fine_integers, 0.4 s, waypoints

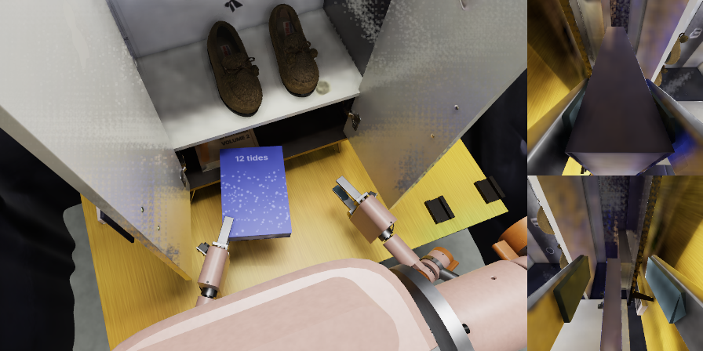R 343 -322 185, 95 31 0, -1 0 -100, 50. L 336 -16 201, 84 -54 -3, 1 -5 100, 37. Camera 55 -8 1108, 38 -14 -91, -33 -94 0
34346,-32235,18488,-13432,9779,-9645,4970,33571,-1587,20132,14711,7731,7967,3730

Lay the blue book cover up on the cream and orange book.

34343,-32228,18468,-13425,9788,-9631,5042,45141,-2429,20531,13647,9666,9687,0
